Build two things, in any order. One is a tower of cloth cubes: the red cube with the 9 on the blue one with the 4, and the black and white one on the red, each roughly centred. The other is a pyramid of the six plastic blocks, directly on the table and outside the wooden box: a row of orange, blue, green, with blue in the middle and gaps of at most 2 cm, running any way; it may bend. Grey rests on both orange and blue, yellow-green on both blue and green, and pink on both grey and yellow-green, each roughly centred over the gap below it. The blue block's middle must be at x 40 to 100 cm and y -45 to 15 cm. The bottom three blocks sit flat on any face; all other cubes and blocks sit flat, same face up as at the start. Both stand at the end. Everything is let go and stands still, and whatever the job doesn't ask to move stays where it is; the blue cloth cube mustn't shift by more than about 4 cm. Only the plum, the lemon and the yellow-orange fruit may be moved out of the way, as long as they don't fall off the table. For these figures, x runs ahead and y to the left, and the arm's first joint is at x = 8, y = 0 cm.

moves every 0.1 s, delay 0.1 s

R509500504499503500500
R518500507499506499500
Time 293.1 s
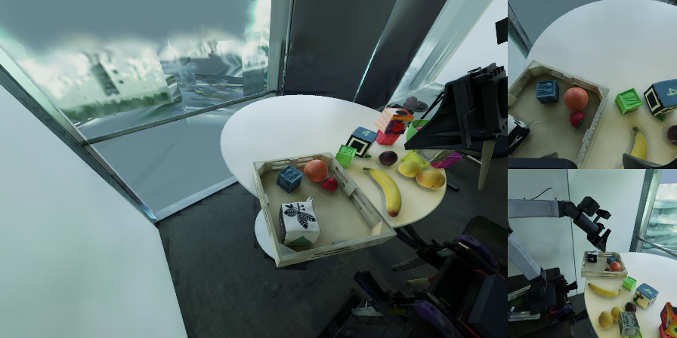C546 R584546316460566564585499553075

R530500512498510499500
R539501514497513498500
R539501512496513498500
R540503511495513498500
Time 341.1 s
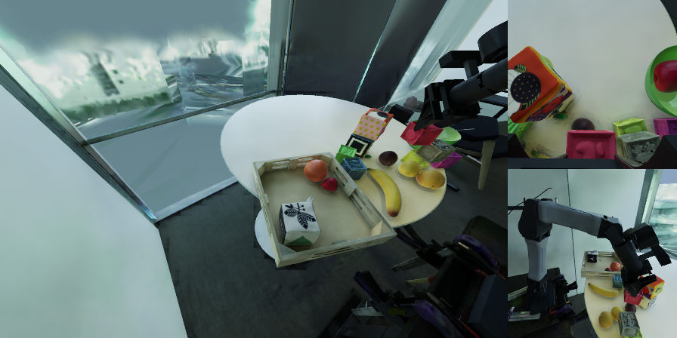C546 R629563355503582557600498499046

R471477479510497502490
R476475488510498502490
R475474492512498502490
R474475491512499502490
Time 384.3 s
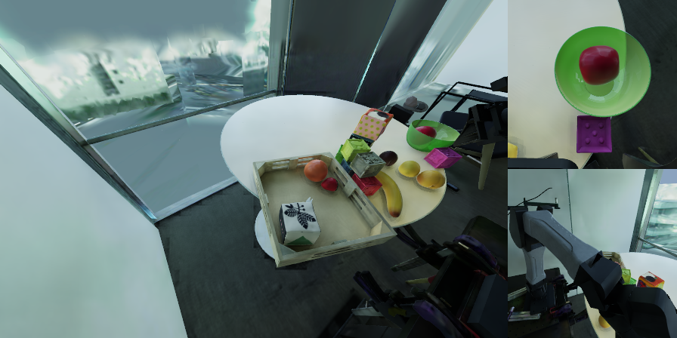C546 R675577353502581559600496502074

R504517500497500502500
R503517499497500503500
R503517498497500503500
R503516498497500503500
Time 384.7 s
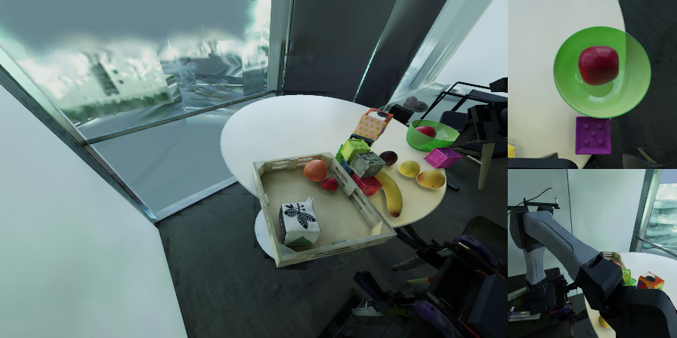C546 R675577354502581559600496502074

R502516498497500503500
R501515498497500502500
R500509499
R499503500
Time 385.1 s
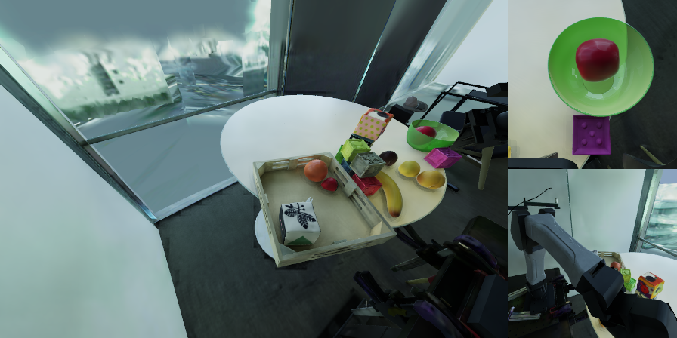C546 R676581353500582557600498502074

hold
hold
R500508504
R501517508500499500500
R500529513
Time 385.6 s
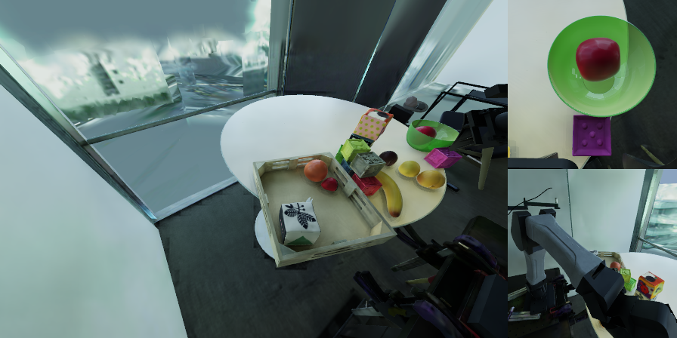C546 R676582354500582558600498502074

R499537516
R498533515
R499525514
R498511512
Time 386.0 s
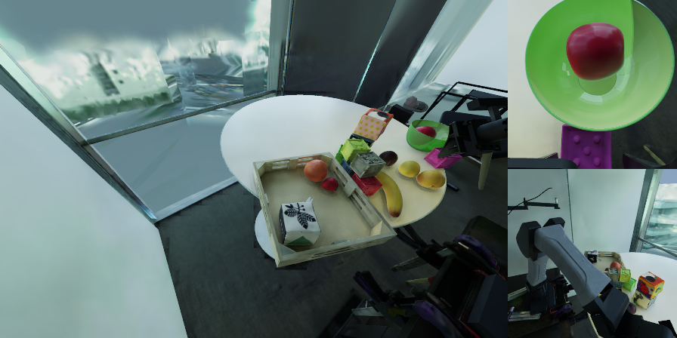C546 R677594357499583555600500502074

R498502510
R497498506
R497499504
R497499503
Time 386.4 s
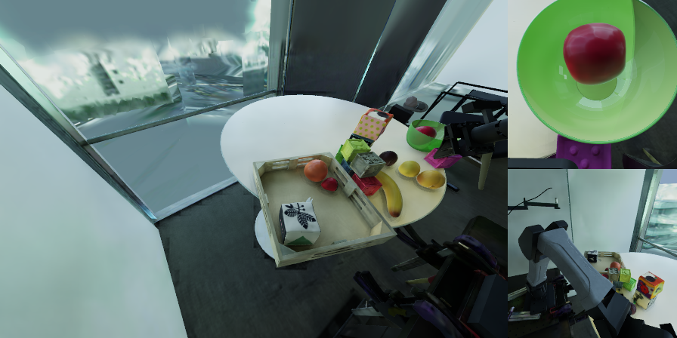C546 R677595359500582557600499503074

R497500502
R498500500500500500468
R500500500500500500468
R501500499499501500481
